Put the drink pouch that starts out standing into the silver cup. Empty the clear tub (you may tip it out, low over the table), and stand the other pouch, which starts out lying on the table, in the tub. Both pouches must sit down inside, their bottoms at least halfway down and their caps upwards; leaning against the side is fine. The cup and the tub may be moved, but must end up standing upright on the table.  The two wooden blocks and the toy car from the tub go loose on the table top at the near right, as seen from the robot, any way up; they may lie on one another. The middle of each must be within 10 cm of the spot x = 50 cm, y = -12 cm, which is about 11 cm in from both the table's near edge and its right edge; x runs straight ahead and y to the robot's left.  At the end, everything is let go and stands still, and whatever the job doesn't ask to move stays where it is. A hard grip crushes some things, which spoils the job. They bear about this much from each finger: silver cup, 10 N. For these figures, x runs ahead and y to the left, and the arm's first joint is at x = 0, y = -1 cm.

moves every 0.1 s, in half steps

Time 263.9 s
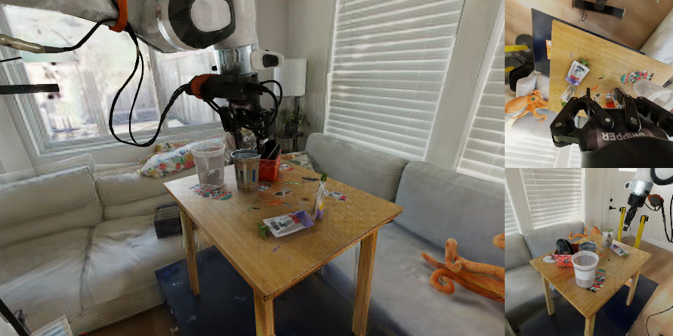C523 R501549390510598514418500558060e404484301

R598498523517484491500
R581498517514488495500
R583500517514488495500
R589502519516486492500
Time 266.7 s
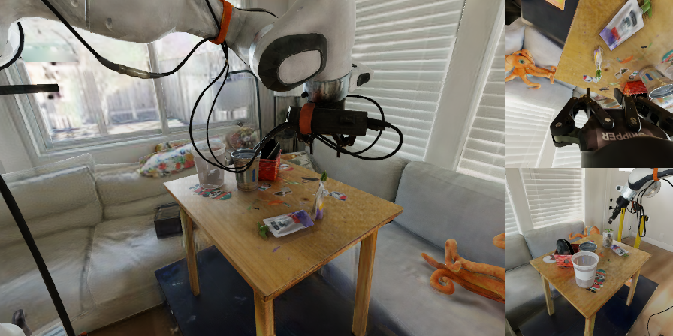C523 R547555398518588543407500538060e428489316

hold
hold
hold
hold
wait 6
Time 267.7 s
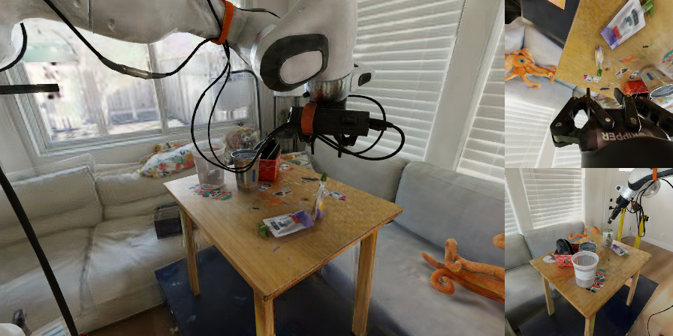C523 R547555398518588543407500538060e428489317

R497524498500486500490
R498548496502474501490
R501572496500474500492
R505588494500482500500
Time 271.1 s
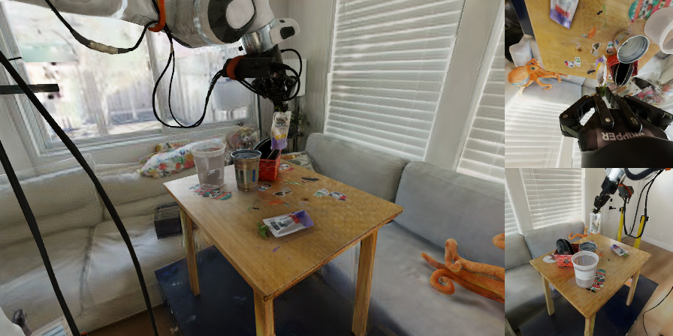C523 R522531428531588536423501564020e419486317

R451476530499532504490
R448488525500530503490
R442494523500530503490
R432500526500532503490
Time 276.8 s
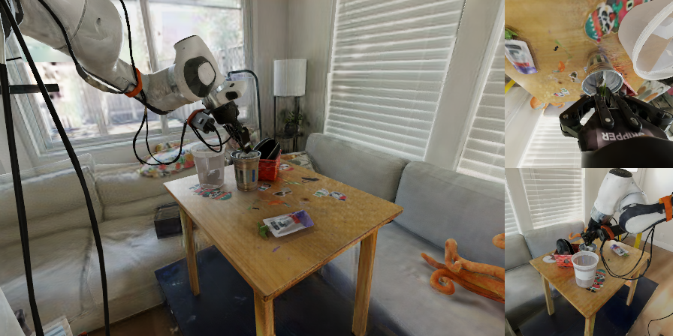C523 R496566442539589522450500587019e416487323

R502514491502500497517
R502512491502500497517
R502510491502500497510
R502510491
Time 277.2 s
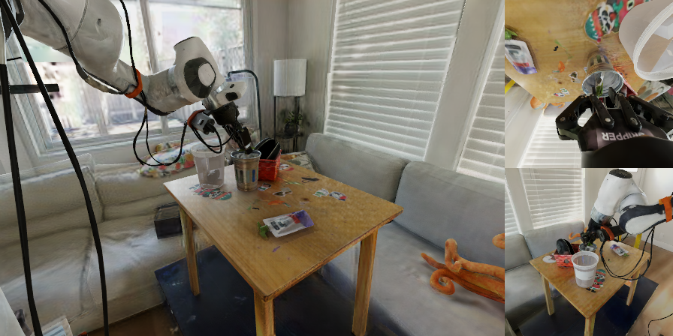C523 R496566442540589523450500587036e416487323

R502510491
R500508490
R499504492
R495498494
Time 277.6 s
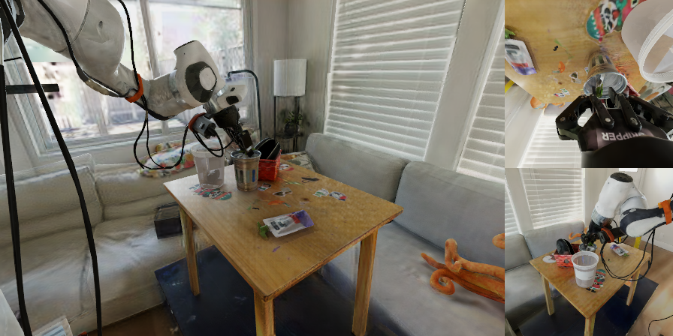C523 R497568441541588523450500587036e416487323

R494494495
R494494498
R497496498
hold
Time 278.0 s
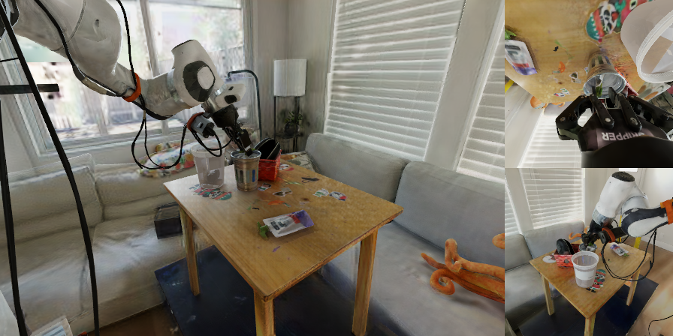C523 R496567441541588524450500587036e416487322

hold
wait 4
R502464501
R502426501
R517418478498500503540
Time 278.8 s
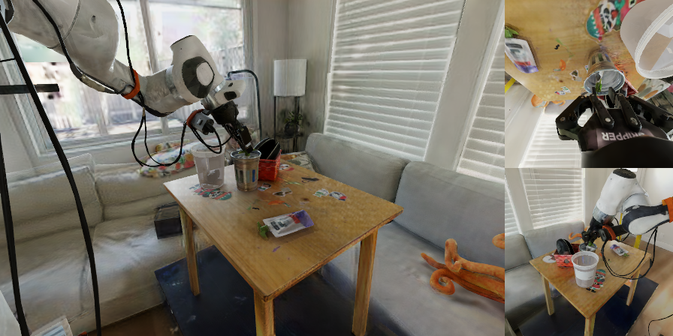C523 R496563441542588524451499587037e415486321

R532424456495502506540
R535446451494500508540
R545472442494500511540
R549490437494498511533
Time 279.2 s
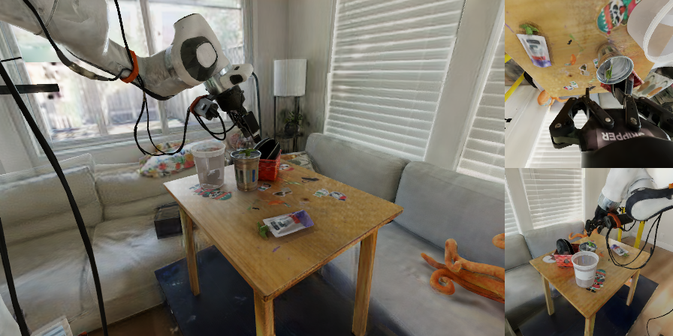C523 R503554433541588522454500589068e413486317

R553498432493498512524
R549506427493498512516
R544512423495498514507
R538516421495498514500
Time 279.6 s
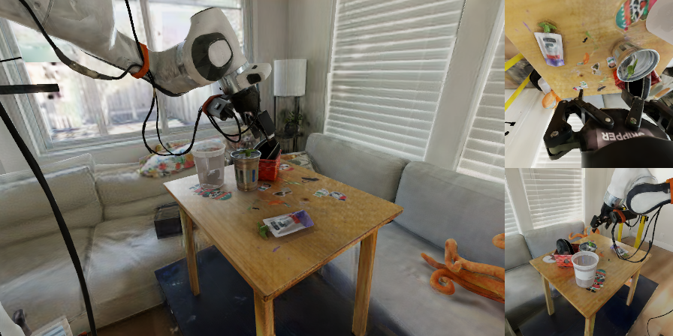C523 R512555422538590519456500590089e414485315

R530528419495498514500
R523538419495498514500
R517544422495498514500
R510550425495498514500
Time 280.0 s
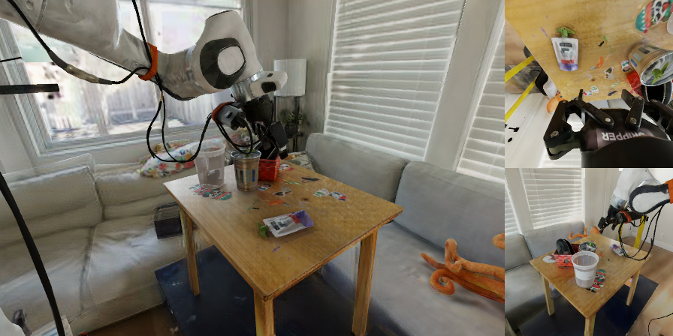C523 R518561410535593515458501591089e414485313

R506556426497498513500
R503558431499498512500
R504560432499498512500
R505560435500498510500
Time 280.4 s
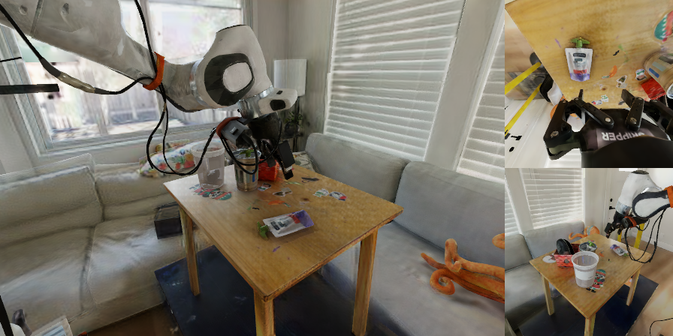C523 R520569400530595511460502592089e414485311

R505556441501498508500
R503540457502496507500
R501534466502496507500
R500526470504496505500
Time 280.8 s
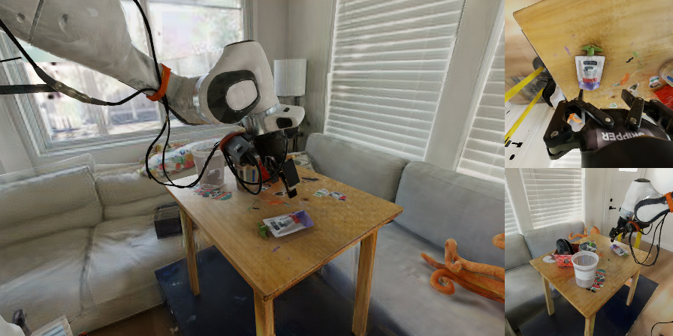C523 R521578390527596509461502592089e415485310

R501524473504496505500
R501520476504496505500
R502516481504496505500
R501512486505496504500
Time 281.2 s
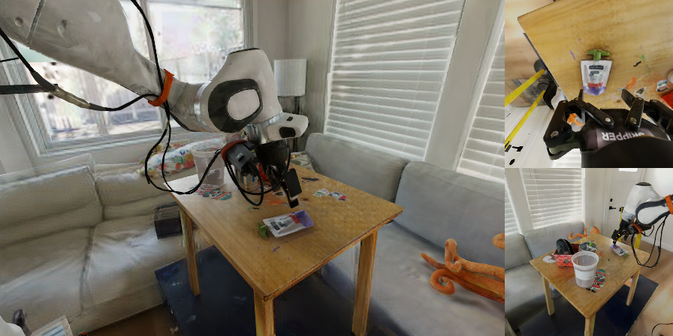C523 R521581387526596508462502593089e415485310

R501510488503496502500
R503510490503496502500
R503510490503494502500
R503508490503494502500
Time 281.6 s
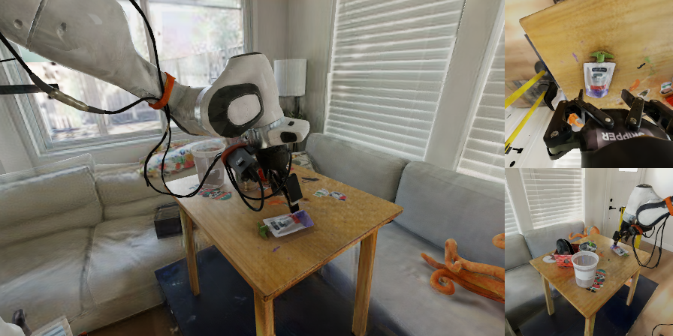C523 R522584384525597508463502593089e415485309

R502506494503494502500
R501502498506496502500
R502498501506496502500
R503498502504496501500
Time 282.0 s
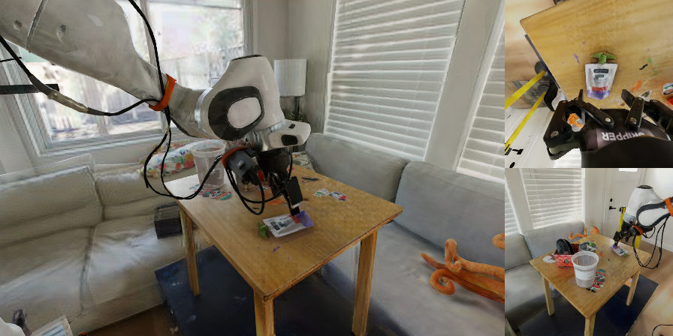C523 R522585383525597508463502593089e415485309

R503496502504494501500
R502496504504494501500
hold
hold
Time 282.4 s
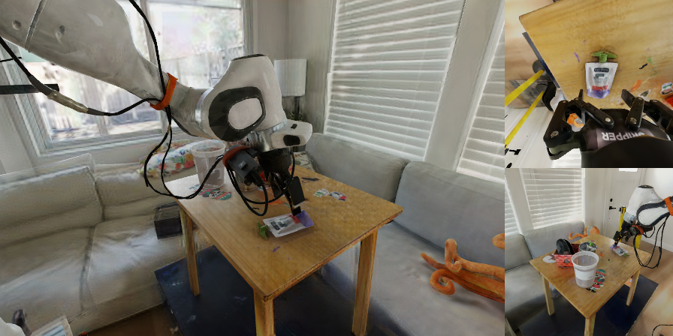C523 R522584383524597510461501592089e415485309

hold
R496500502
R495500504
R496500502
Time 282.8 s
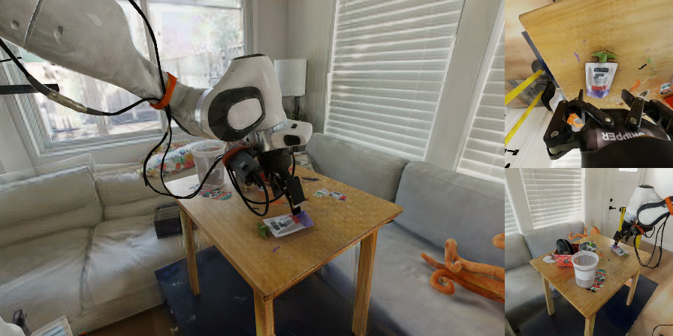C523 R522584383524597510460500592089e415485309

hold
hold
hold
hold
R500530500
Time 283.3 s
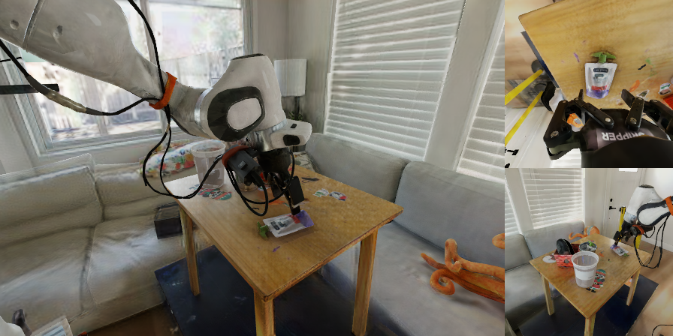C523 R522584384524596510460500592089e415485309

R500560500
R500568500
R506578502
R512578504
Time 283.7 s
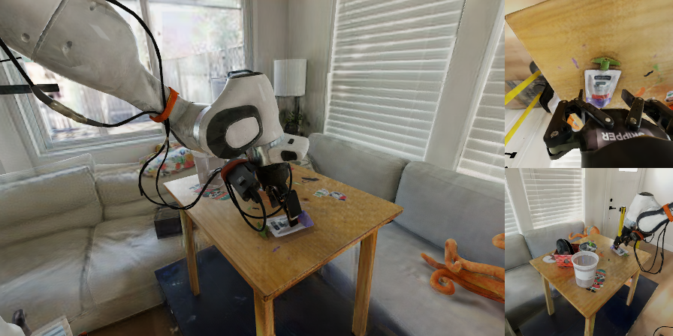C523 R521592383524596511460500592089e417485310

R514560505
R514542505
R511522506499504502460
R509510505499504502460
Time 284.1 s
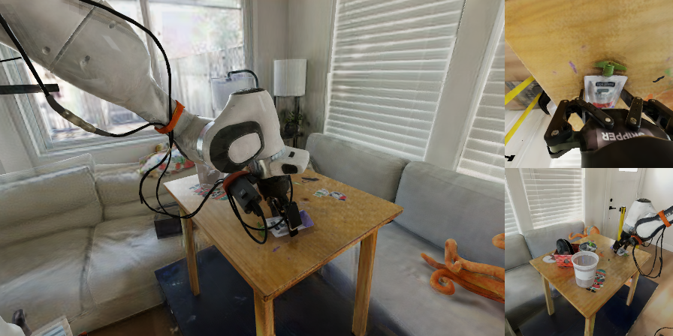C523 R521599383524597511460500592081e420486313

R509506505500504500460
R509506505500504500460
R509510505499504502460
R509508505499504502460
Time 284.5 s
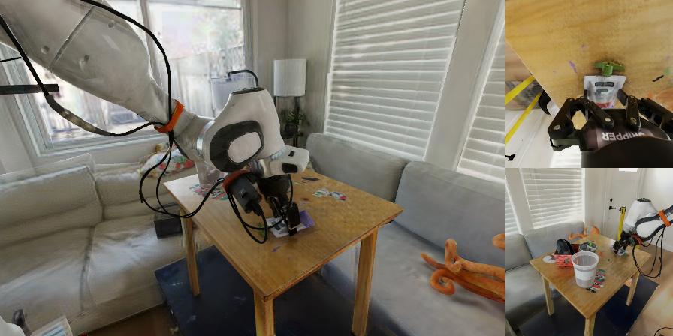C523 R522598383524596511460500592071e420486313

R509508505499502502460
R508508503
R506508502
R503508500
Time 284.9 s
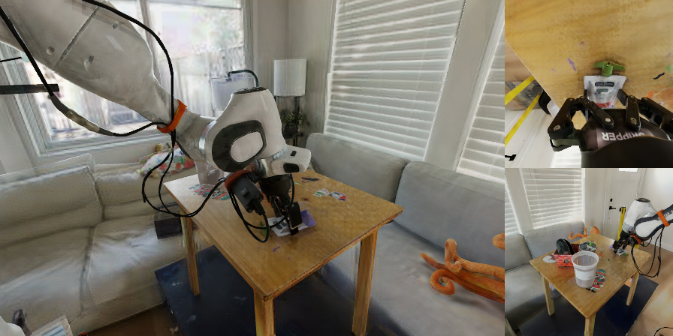C523 R523598384524596511461500592071e420486313

R501508498
R486474512
R472440524
R453430544
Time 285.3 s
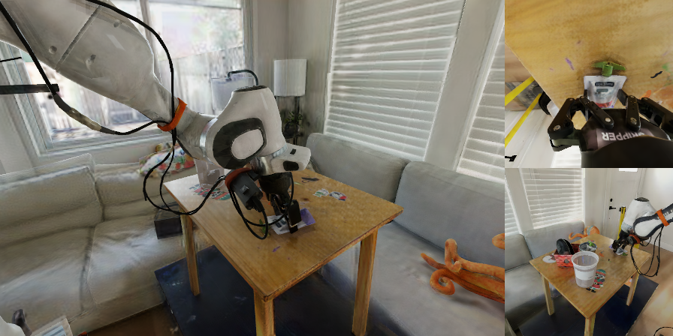C523 R522597386523597510461499592071e420486314

R437424558
R428426560
R442442539
R443460534
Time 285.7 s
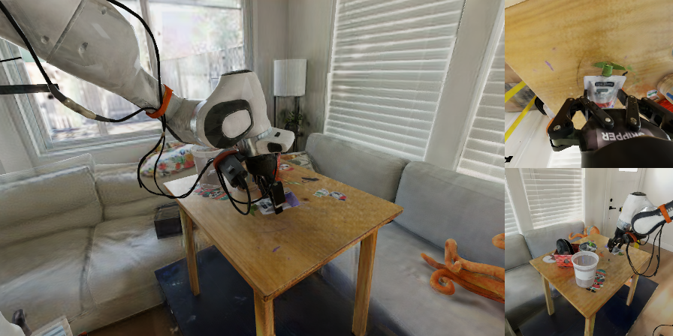C523 R513591397522597512461498592071e417486314

R442476536
R436486544
R447486532
R454500527
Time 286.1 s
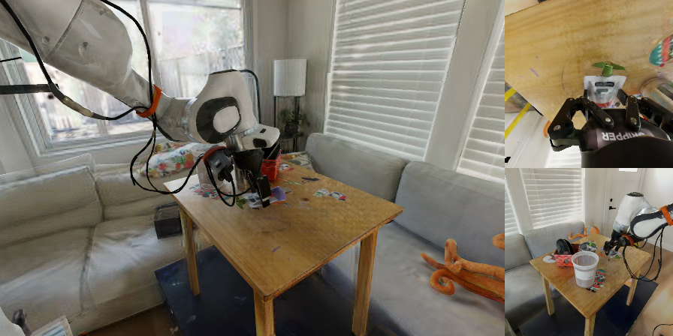C523 R505591405522597512461498592071e416486315

R462508519
R465514516
R468514515
R473508515
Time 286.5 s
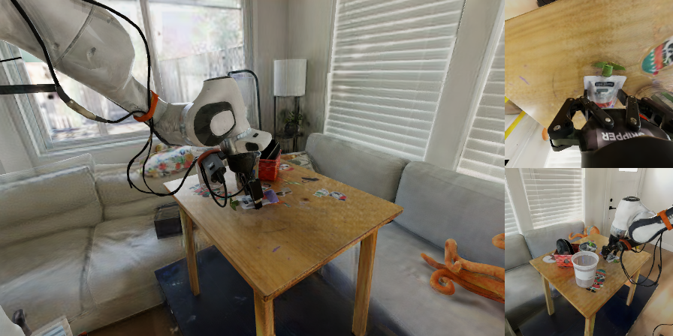C523 R501595408521597510462499592071e417486317

R483500509499498494490
R490498503501498493490
R495498496501498493490
R496500495501498493490
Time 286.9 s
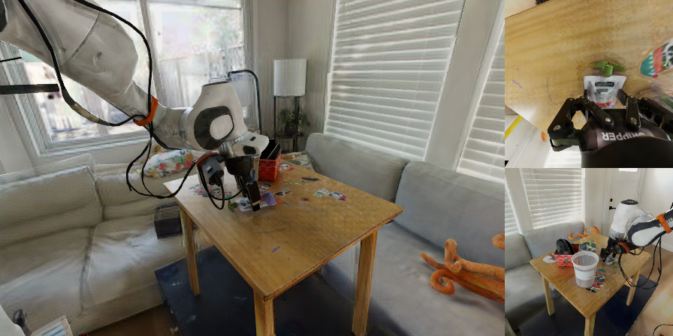C523 R499597410521597510462499592071e418486318

R495502494501498493490
R495504494499498494490
R493508492
R493504492501498496518
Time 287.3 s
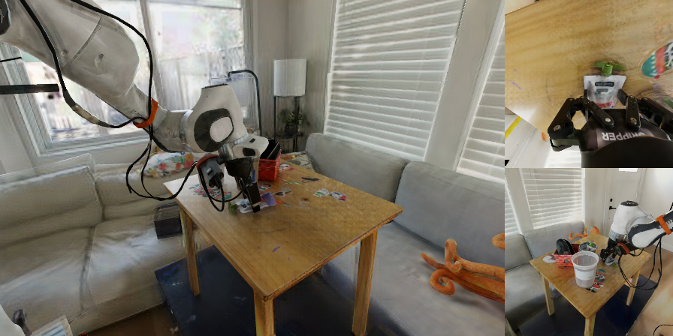C523 R500599410522597510462499593071e418487319

R493504492501496496518
R493504492501496496518
R493502492498498496512
R495494494
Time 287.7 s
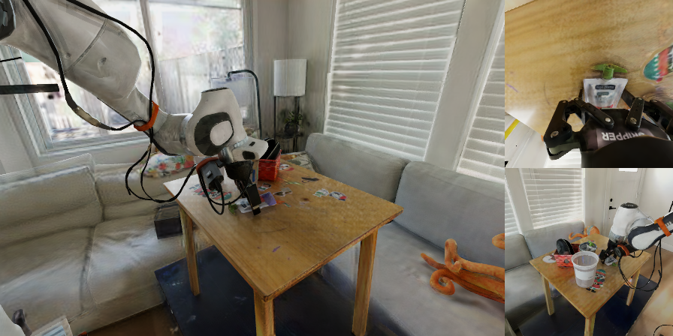C523 R499601410522597510462499592089e419487319

R495488494
R495486494
R494486495
R494488495
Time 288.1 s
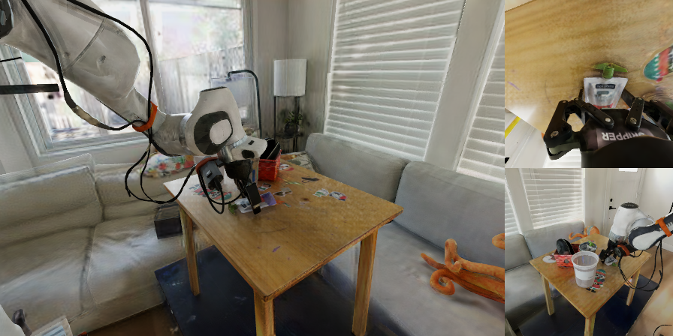C523 R500600410523597509461500592089e418487319

R495492494
R495496494
R498500496
hold
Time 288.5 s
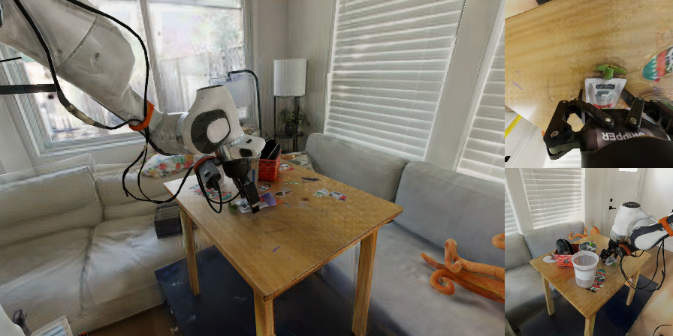C523 R499599409524597510461500592089e417486318

hold
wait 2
R500464500
R499426502501500498500
R485388503507502491460
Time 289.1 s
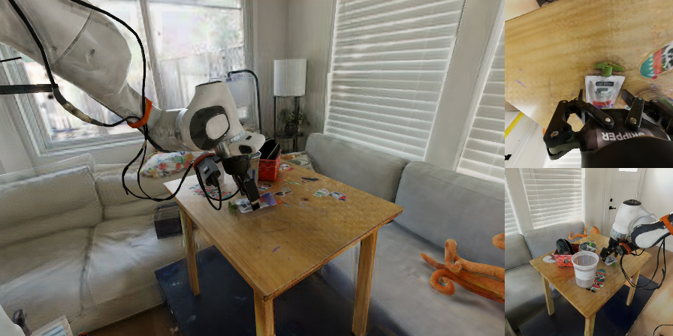C523 R499596409525596510461500592089e416486317

R469362504512506484460
R453354502516508479460
R442358496517510475460
R432368500519512472469
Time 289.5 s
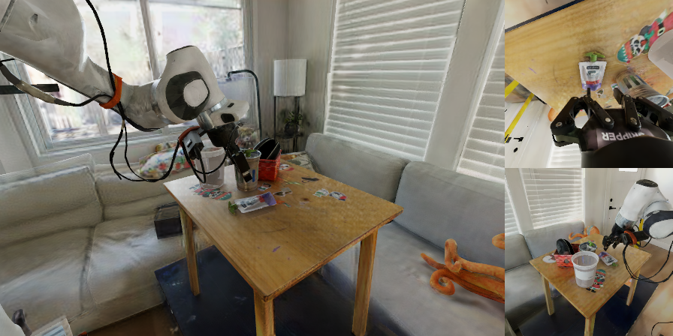C523 R494572412537591519464495593054e405484305

R425378505522514469478
R424408522520514470487
R429436536519512472500
R440458545520512475500
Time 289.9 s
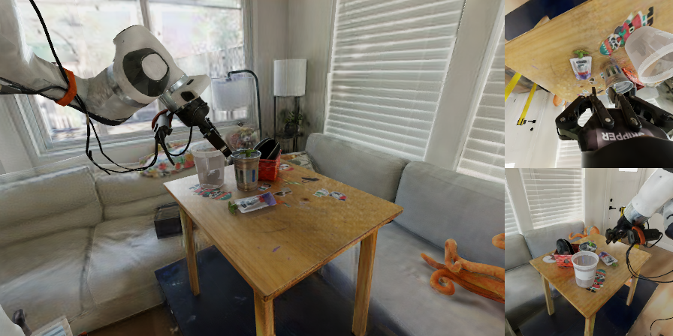C523 R482557417552581525469491595036e394485297

R450478558517510478500
R455490564517510478500
R461496566516508482500
R474500553513506487500
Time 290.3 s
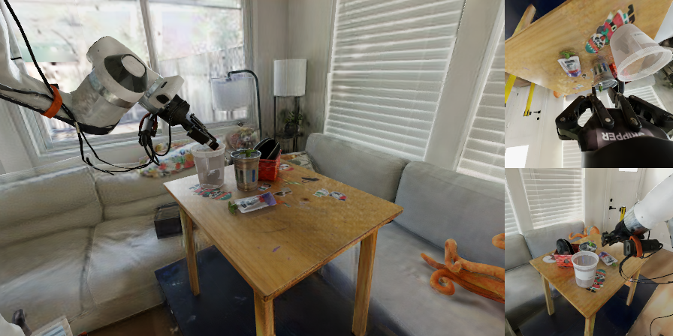C523 R472555425563572528473487595036e389485299

R481500551510504490500
R488498549509504492500
R489496550509502492500
R490496548509502495500
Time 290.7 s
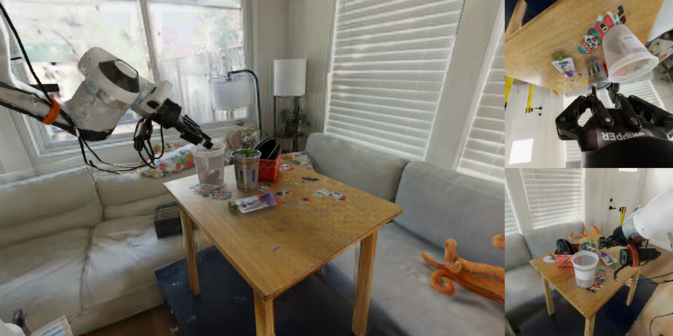C523 R468555430568567530474484595036e388485301

R493496545508502496500
R498494542507502498500
R501494538
R500494536504502498500
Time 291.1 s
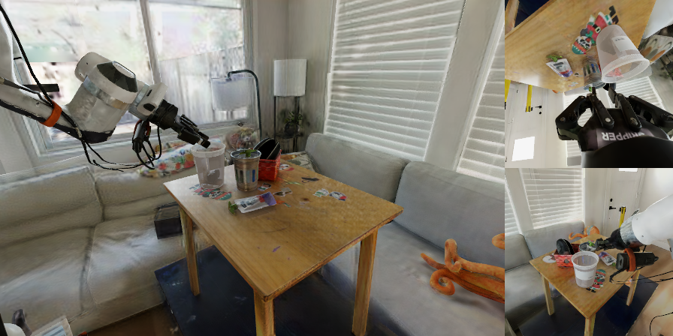C523 R466555433570565531474482595036e388485303

R500494536
R500496533502502497500
R502496527
R507496521
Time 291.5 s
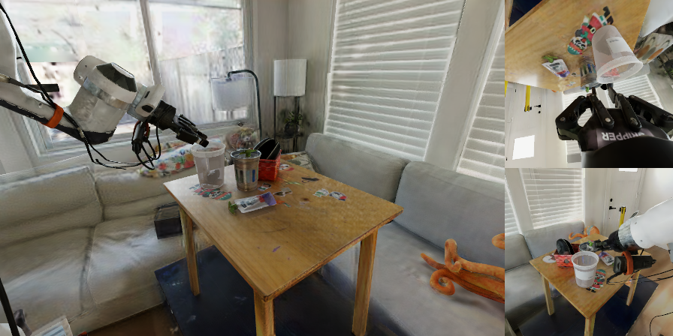C523 R464556436571563533474481594036e388485305

R511494516
R512492514
R512494514
R507496513
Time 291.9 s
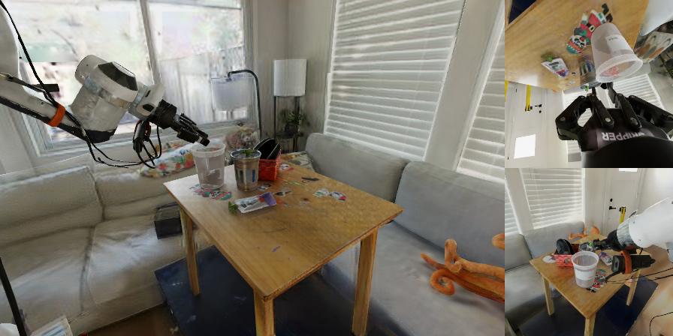C523 R465555437571562532474481595036e389485305

R505500509
R504500505
hold
hold
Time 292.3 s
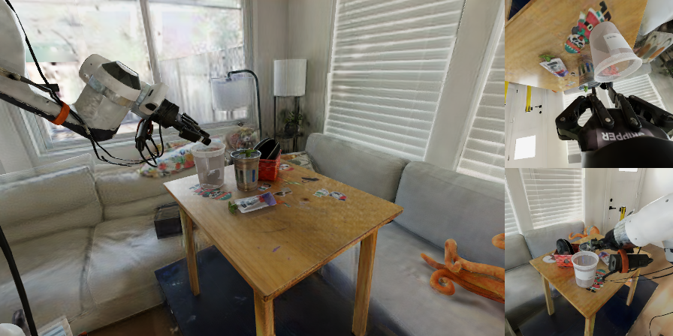C523 R466555438571563532475480595036e391485307

hold
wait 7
R506528499
R514556501
R513560503
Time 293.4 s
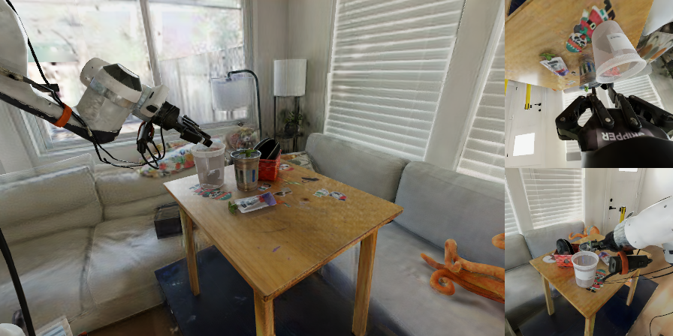C523 R467556438572562531474483595036e391485308

R512572507
R511574511505500506500
R506558512507500508500
R500544513507500508500
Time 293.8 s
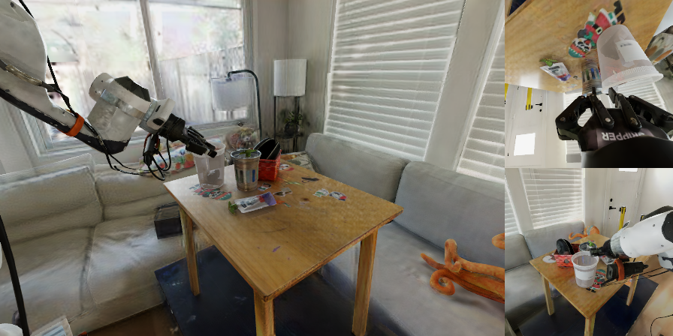C523 R470566437573562529475485596036e395485311

R496528512508498506500
R491520511508498506500
R491516511506498505464
R491514508506500505464
